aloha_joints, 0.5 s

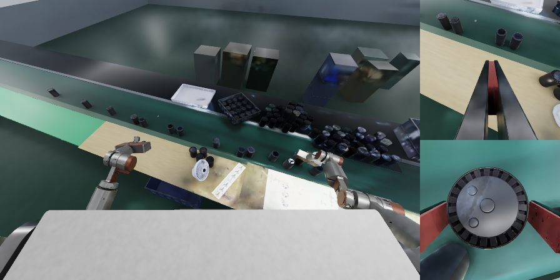R joints 127 -64 -78 -22 12 37 5, 565 -716 53, 39 -27 -88, -57 -82 0, 83. L joints -84 -88 105 -114 12 62 -18, 556 421 294, 74 1 -68, 3 -100 2, 0. Torso joints 272. Base. Camera 62 2 1005, 59 0 -81, 0 -100 0
[-1.467, -1.542, 1.826, -1.993, 0.218, 1.086, -0.317, 0.00, 2.216, -1.112, -1.368, -0.379, 0.209, 0.647, 0.081, 0.99, 0.272, 0.000, 0.000, 0.000]

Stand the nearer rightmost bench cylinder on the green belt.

[-1.467, -1.542, 1.826, -1.993, 0.218, 1.086, -0.317, 0.00, 2.197, -1.112, -1.368, -0.449, 0.210, 0.696, 0.094, 1.00, 0.272, 0.000, 0.000, 0.000]
